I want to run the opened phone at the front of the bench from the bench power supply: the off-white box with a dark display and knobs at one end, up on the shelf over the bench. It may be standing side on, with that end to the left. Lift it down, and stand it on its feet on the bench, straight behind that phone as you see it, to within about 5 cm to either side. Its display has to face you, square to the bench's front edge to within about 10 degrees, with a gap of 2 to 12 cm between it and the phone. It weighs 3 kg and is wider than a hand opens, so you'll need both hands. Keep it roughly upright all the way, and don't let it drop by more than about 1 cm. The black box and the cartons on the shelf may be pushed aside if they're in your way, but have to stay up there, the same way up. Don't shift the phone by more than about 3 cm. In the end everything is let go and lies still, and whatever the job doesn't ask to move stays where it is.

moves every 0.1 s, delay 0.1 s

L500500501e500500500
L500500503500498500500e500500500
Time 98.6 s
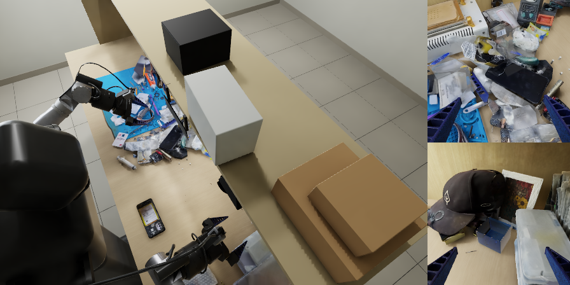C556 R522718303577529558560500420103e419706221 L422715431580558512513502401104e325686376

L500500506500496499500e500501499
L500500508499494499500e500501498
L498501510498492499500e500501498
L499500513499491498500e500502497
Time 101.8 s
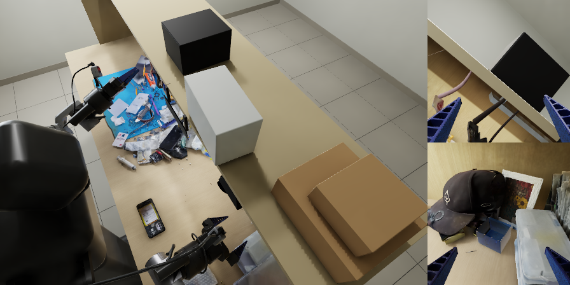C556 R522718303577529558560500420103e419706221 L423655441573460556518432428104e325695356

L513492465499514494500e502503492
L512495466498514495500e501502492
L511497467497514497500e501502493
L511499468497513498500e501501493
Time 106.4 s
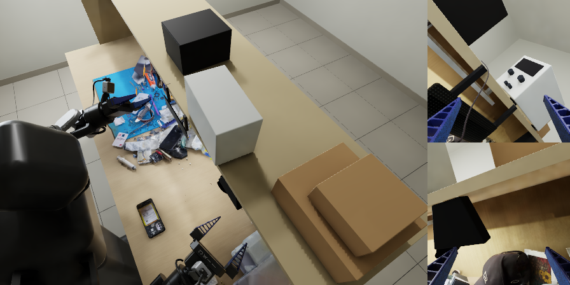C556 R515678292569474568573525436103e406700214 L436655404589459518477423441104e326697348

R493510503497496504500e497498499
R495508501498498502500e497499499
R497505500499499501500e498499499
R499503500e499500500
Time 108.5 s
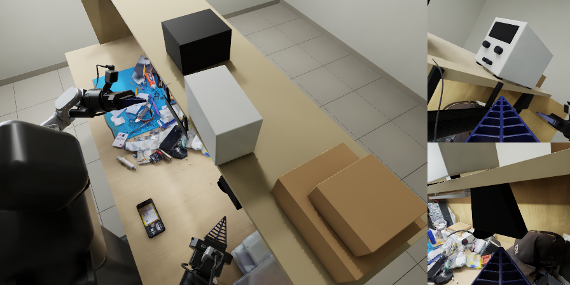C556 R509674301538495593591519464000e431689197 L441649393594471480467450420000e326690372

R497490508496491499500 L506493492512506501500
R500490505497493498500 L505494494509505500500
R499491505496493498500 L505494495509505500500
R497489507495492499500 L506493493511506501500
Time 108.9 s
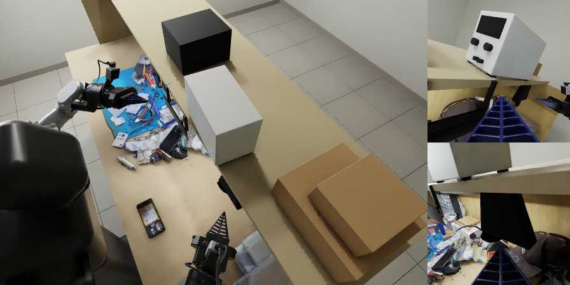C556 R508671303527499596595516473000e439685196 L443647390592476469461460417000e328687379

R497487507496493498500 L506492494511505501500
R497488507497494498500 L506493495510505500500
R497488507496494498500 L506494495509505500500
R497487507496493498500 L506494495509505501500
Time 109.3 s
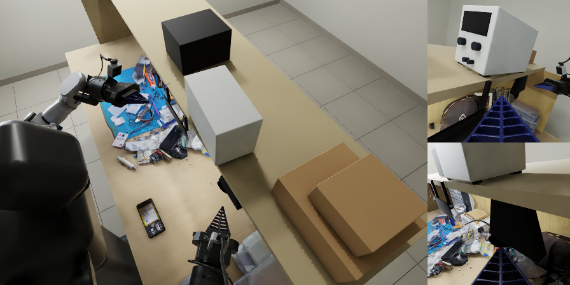C556 R507667306517505598598513482000e447680195 L445644387589482459455472415000e332683387

R498489505497495499500 L505495496508503501500
R498489505497496499500 L505495497507502501500
R496488506497496498500 L506495497507503501500
R496486506497496498500 L507495497507503502500
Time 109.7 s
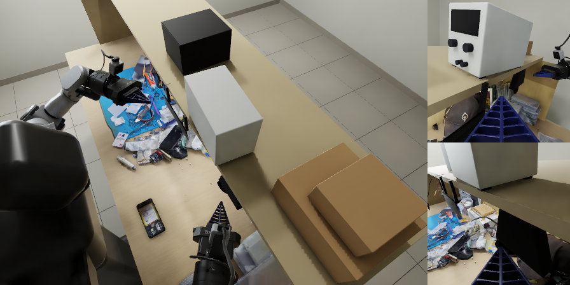C556 R506662308511509599599510489000e454675195 L448643385587489453451480415000e335679392

R495487506496496499500 L507495497507503502500
R496488505497496498500 L505496497506503501500
R496488505497497498500 L506496498506502502500
R496488505497497499500 L507496499506501503500
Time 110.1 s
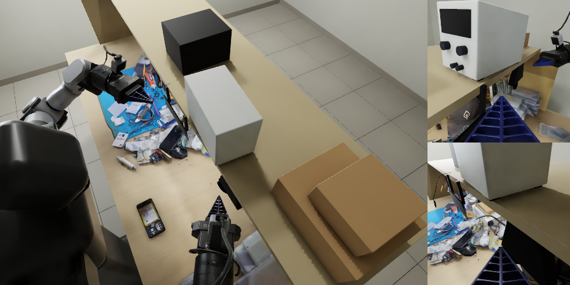C556 R504657310506514599600507493000e460669195 L450641383585495448448487416000e337674398

R495486505497497499500 L507495498506501503500
R496486505497498499500 L507495499506501503500
R496486505497498498500 L507495499506501503500
R497491504498498498500 L505496499504501502500
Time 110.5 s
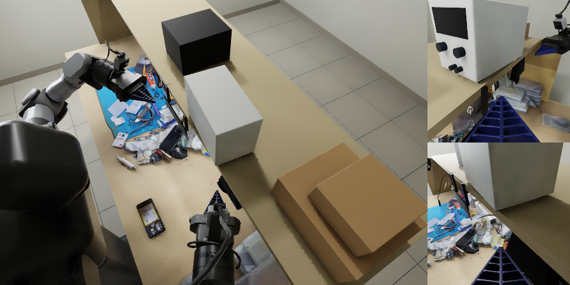C556 R502652312503518598600506496000e464663196 L453640383585504447447491416000e339667402

R497491504498499499500 L505497499504501503500
R496489504497499499500 L507497500504500504500
R495486504497498498500 L508496500505500504500
R496488504498498499500 L507496500505500503500
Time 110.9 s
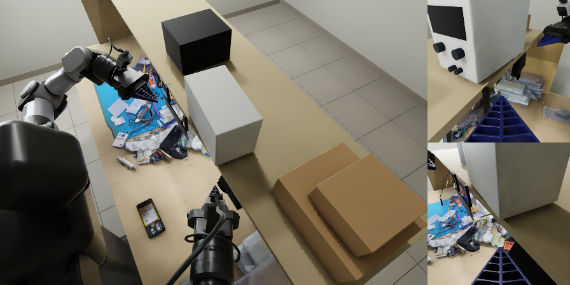C556 R501648314501522598600504498000e467657196 L455639382584511446447493416000e341661405

R497490504498499499500 L506496500504500503500
R497491503 L505496500504500503500
R497492503498499499500 L504496500503500502500
R498493503 L504497500503500502500
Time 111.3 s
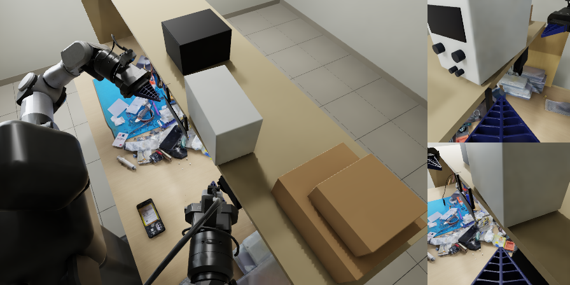C556 R500644315500525597600502499000e469652197 L457638382583518447447496415000e343654407

R498493502 L504497500502500502500
R498494502499499500500 L504497500502500502500
R498494502 L504497500502500502500
R498494502498499499500 L503497500502500501500
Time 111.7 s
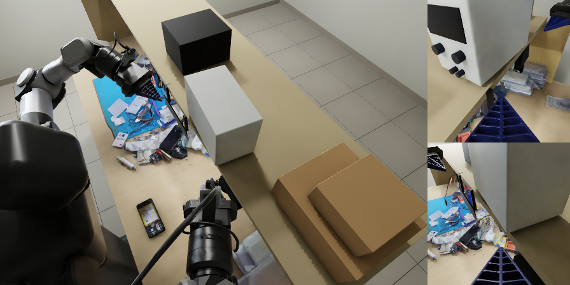C556 R499641316499526597600502500000e471648197 L459637382582522448447497415000e344650408

R498495502 L503497500502500501500
R499495502 L503497500502500501500
R499496501 L503497500502500501500
R498495501499499500500 L503497500502500501500
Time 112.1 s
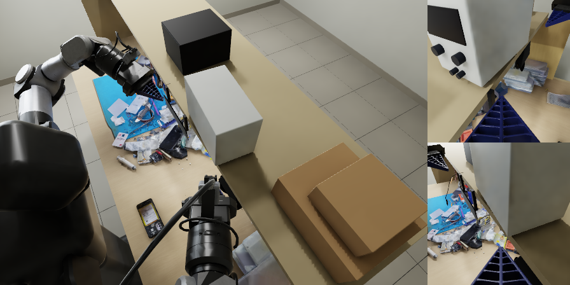C556 R498640316499528596600501501000e472645198 L460637381582526448447498415000e345646409

R498495502 L503497500502500501500
R499495502499500499500 L503497500502500501500
R499495502 L503497500502500501500
R498494502499499499500 L503496500501500501500
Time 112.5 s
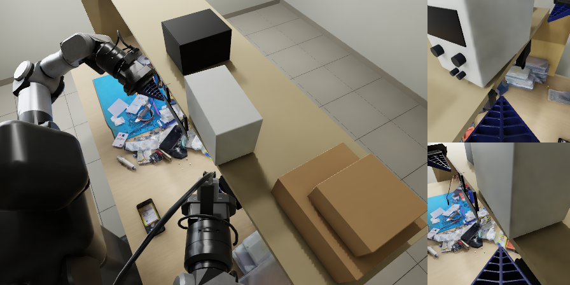C556 R498638317498529596600501501000e472643199 L461637381581529449447499416000e346643409

R498495502 L503497500501500501500
R499496501 L503497501502500501500
L502497500
L501498500
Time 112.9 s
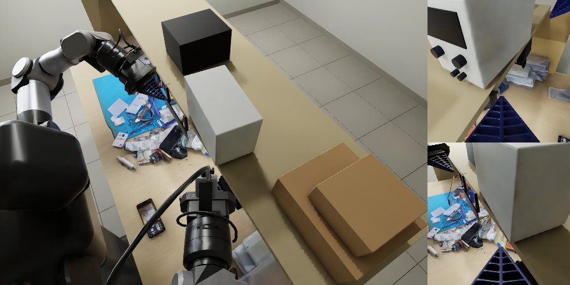C556 R497636318498530595600500502000e473641199 L462636381580531449446500416000e347640410

hold
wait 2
R503498503 L505501502500502500500
R507497505 L510504504
R508495506 L512506507500502500500
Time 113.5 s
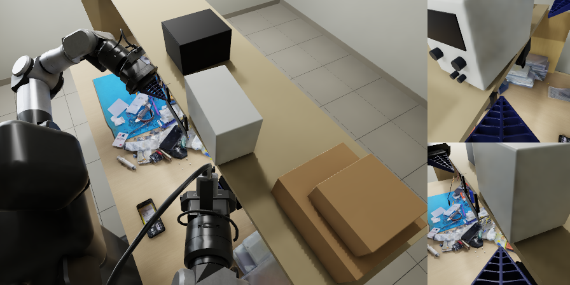C556 R498636318498530595600500502000e473640200 L463636381579531448445500417000e348638410

R508495506 L512505506500503500500
R506496504 L509504505
R506497504 L509504504500502500500
R507496506 L511505504500503500500
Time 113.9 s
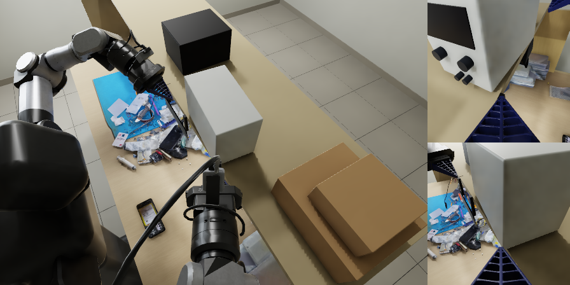C556 R501634320498530595600500502000e475639202 L467639384578531445442500418000e353636411

R508496507 L513505505499503500500
R508496506 L513504505500503500500
R506497504 L509503504
R506497505 L509503503500502500500
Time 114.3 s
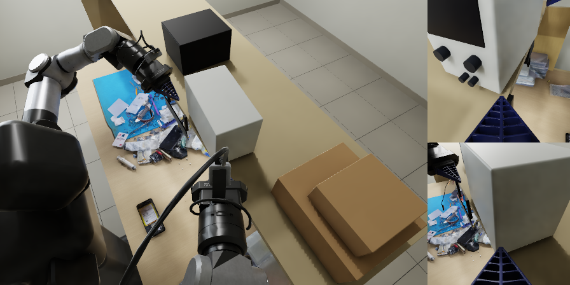C556 R504633322498530595600500502000e478638205 L472641385575531442439500421000e360639413

R507496506 L511505504500503500500
R508496506 L513505504499503499500
R508496506 L512504504499503499500
R506497505 L509504504
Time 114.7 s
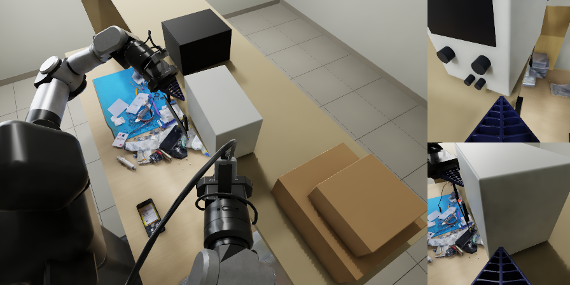C556 R506631325498530595600500502000e480638208 L476643387573531439436500423000e367643414

R504497506 L509502502500502500500
R504498507 L509502500
R504499507 L510502499
R504499506 L508502499500501500500
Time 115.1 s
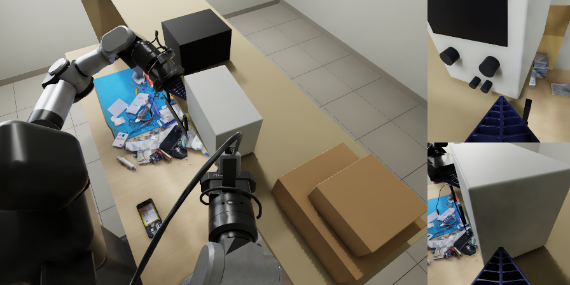C556 R508630327498530595600500502000e482638212 L480644388572531437434500425000e373644414

R504498506 L507502499
R503498506 L507502500
R503499505 L506502500500501500500
R502500504 L505502499
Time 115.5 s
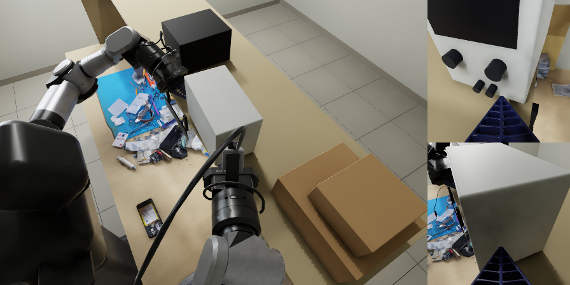C556 R510630329498530595600500502000e484638214 L483644387571531437433500425000e376645413

R502500504 L505501499
R501500505 L505501498
R501500505 L505500497
R501500505 L505500497
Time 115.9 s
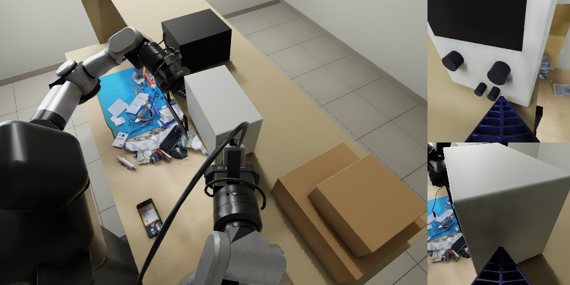C556 R510630331498530595600500502000e485638216 L485645387571531436433500426000e378645413

R500500504 L504500497
R499500503 L503500496
R499500503 L503501496
R499500504 L503501495
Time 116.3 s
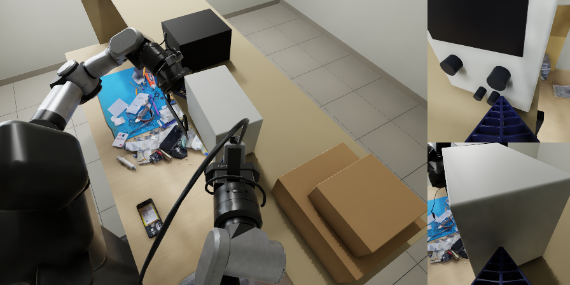C556 R511630332498530595600500502000e486638217 L486644386571531436433500426000e379646413

R498499504 L502501493
R497499505 L502501492
R495499504 L501501492
R494499504 L500501492
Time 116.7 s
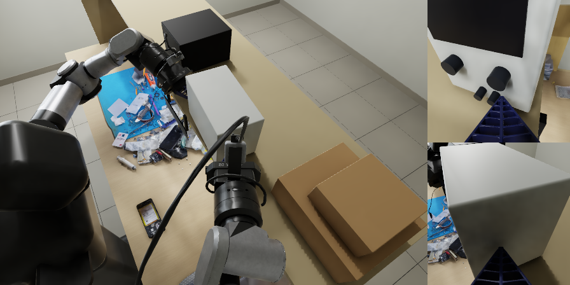C556 R512630332499531595600500501000e486638217 L487644386572531438434501425000e379645413

R494499504 L500501492
R494499504 L500501492
R494499504 L500501492
R494499504 L500501492
R494499504 L500501492
R494499504 L500501492
R494499504 L500501492
R494499504 L500501492
R494499504 L500501492
R494499504 L500501492
R494499504 L500501492
R495499504 L498501490
R496499504 L497501489
R497499504 L495501488499503500500
R497499504 L494501487499504501500
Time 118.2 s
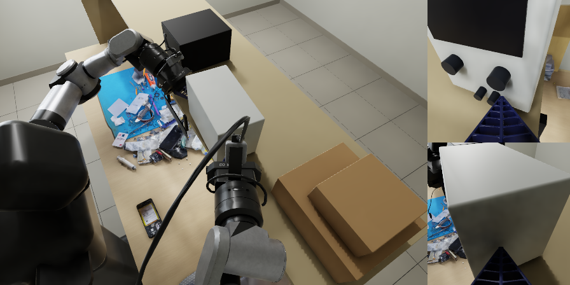C556 R512630333499531595600500501000e486638218 L487644386572531438435501424000e378645413

R498499504 L493501486499504501500
R498499504 L492501486499503501500
R497499504 L493500486
R497499504 L493500486499503500500
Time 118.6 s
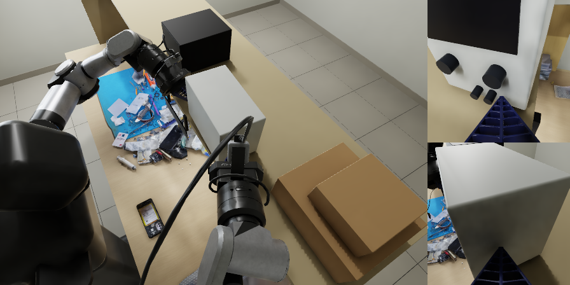C556 R513630333499531595600500501000e486638218 L485645385572531438435500424000e377645413

R497499504 L493500486499503500500
R497499505 L493500486499503500500
R496499505 L493500486499503500500
R496499505 L493500486499503500500
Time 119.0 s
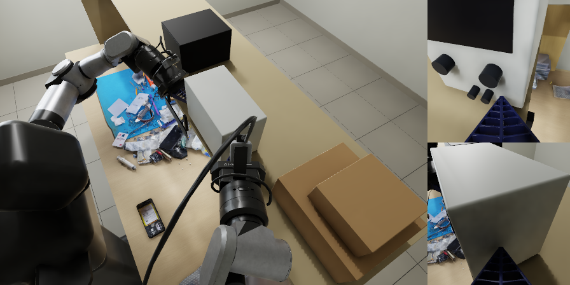C556 R514630333500531595600500500000e487639219 L483645383572531438435501424000e374645413

R496499505 L493500486499503501500
R496499505 L493500486499503501500
R495499505 L494499486499503500500
R495499505 L494499487
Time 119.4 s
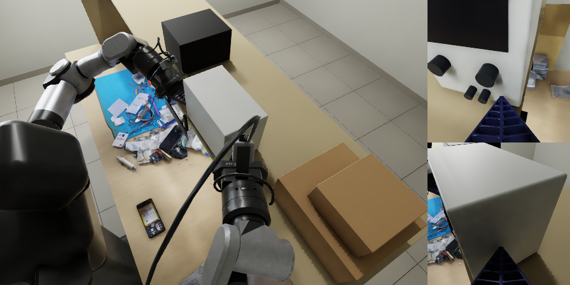C556 R516630333500531595600500500000e487639220 L482645382572531438434500424000e372645414

R495499505 L493500487
R495499505 L493500487
R494499505 L494500487
R494499506 L494499487
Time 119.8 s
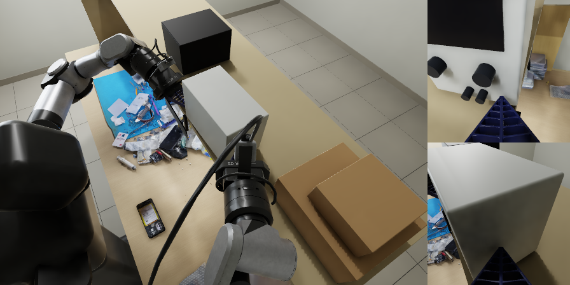C556 R517630333500531595600500500000e487639220 L480645380572531438434500425000e370645414

R494499506 L494499487
R494499506 L494500487
R494499506 L494500487
R494499506 L494500487
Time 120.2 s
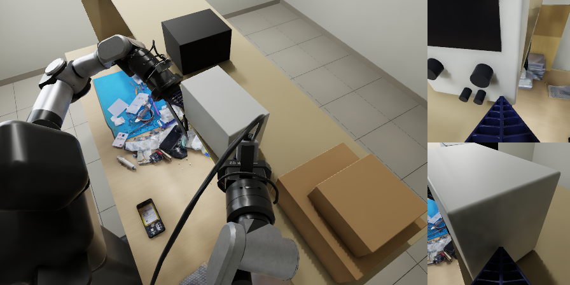C556 R518630334500531595600499500000e488639221 L479645378572531438434500425000e369645414

R493499506 L494500487
R493499506 L494499487
R493499507 L494499487
R492499507 L495499488
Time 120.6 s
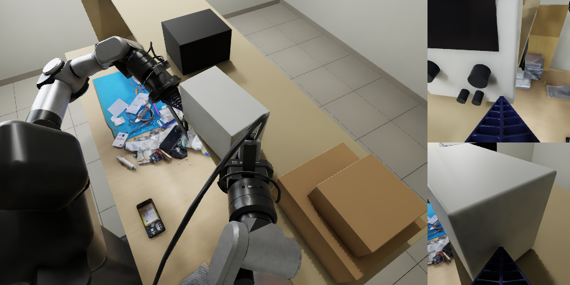C556 R519630334501531595600499500000e488639222 L477645376571531437434500425000e367644414

R492499507 L495499488
R492499507500497500500 L495499488
R492499507500497500500 L494500488
R491499507500497501500 L495500488
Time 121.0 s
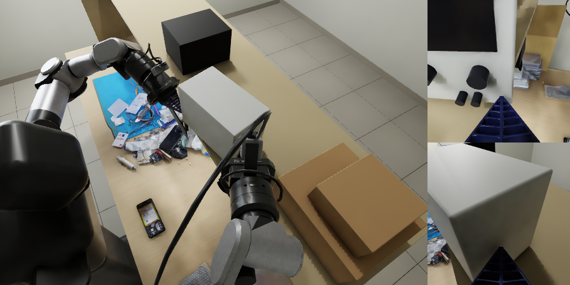C556 R520630335501531595600499499000e488639223 L476645374571531437434500425000e366644413

R491499507500497501500 L495500488
R491499507501497501500 L495499489
R491499507501497501500 L495499489
R491499508501497501500 L495499489
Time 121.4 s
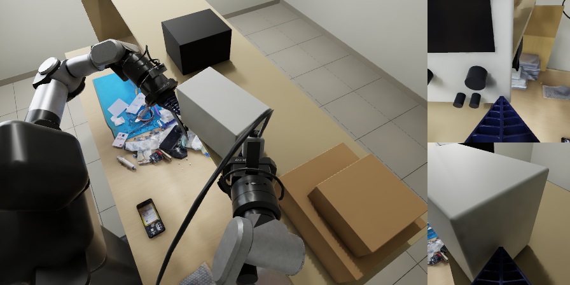C556 R521630335501531595600499499000e489639224 L475645372571531437434500425000e364643413

R491499508501496500500 L496499489
R490499508501496500500 L496499490
R490499507500497501500 L496499490
R491500507500497501500 L497498491
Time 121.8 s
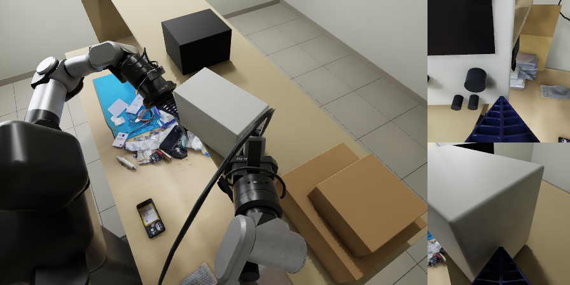C556 R522630336501531595600499499000e489639225 L473646370570532437433500426000e363643413

R491500507500497501500 L498497492
R490500507500497501500 L498496493
R490500507500497501500 L497496492
R490500506500497500500 L498497493
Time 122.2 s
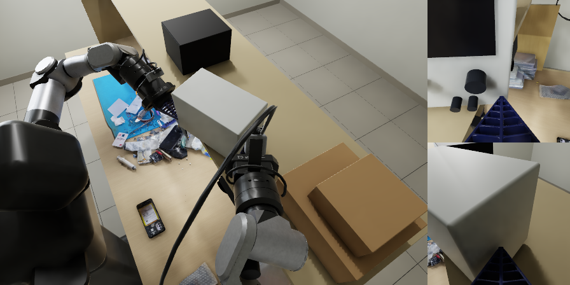C556 R522629337501531595600499499000e490639226 L473646368570532436433500426000e362643413

R490500506500497500500 L498497493
R491501507501497501500 L498496492
R491501507501497501500 L498496493
R491501507500497501500 L498496493
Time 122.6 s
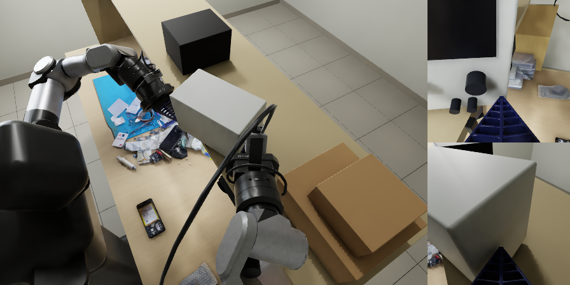C556 R523629338501531595600499499000e490639227 L472646367570532436433500426000e361642413

R491501507500497501500 L498496493
R490501506500497500500 L499497493
R490501506500497500500 L499497494
R491501507500497501500 L499497493
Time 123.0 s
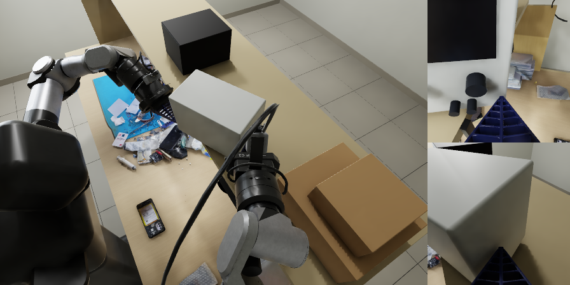C556 R523629338501531595600499499000e490639228 L471646366570532436433500426000e360642413

R490501507500497501500 L499497494
R489501506500497500500 L499496496
R489501505500497500500 L500496498
R489501505500496501500 L500496498
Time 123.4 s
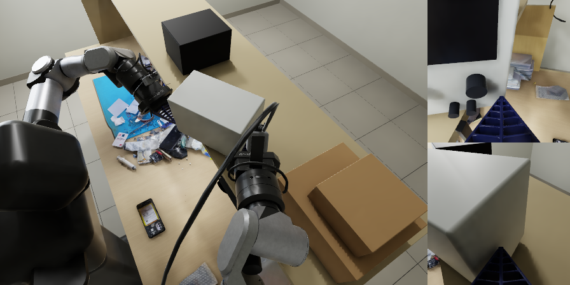C556 R523629339501531595600499499000e490639228 L471646364570532436433500426000e360642413

R489501505500496501500 L500496498
R489501505500497501500 L501496498
R489501504 L501497498
R489501504500497500500 L501497498
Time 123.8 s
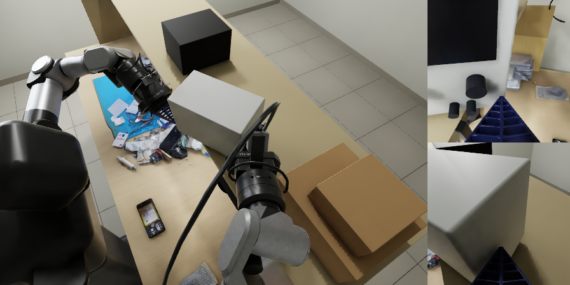C556 R524629339501531595600499499000e490639229 L471646364570532436432499426000e360642413

R489501504500497500500 L501497498
R489501504500497501500 L501497498
R489501504500497501500 L501496498
R489501504500497501500 L501496498
R489501504500497501500 L501497498
R489501504500497501500 L501497498
R490501505500497501500 L500496497
R490501506500497500500 L499496495
R490501506500497500500 L499497495
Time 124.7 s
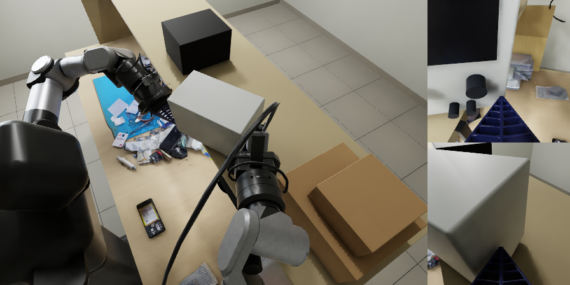C556 R524629339501531595600499499000e490639229 L470646364570532436433499426000e360641413

R491501507500497501500 L499497494
R491501508500497501500 L499497494
R490501507500497500500 L499497495
R490501506500497500500 L499496495
